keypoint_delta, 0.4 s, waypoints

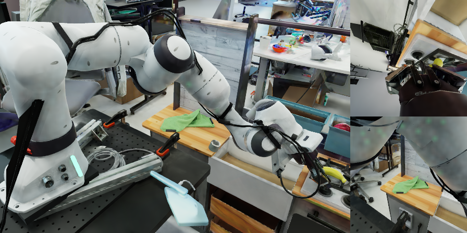R 507 667 645, 64 72 -27, 27 12 95, 21. Camera 722, 0 53 85, 100 0 0

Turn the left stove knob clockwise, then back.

R500511501502500505499499496
